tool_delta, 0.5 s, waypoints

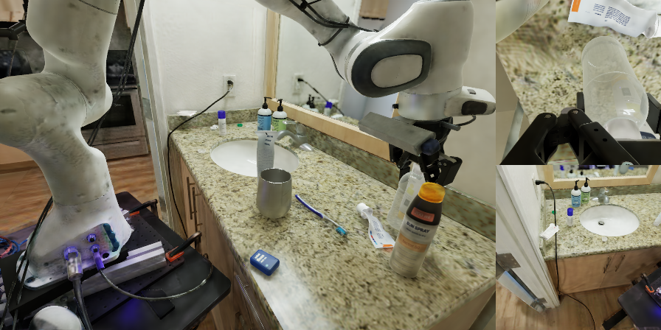R 369 264 459, 24 97 7, -27 -1 96, 60. Camera 392, 1 43 90, 100 -2 0

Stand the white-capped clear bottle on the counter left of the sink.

R516506434501500501460
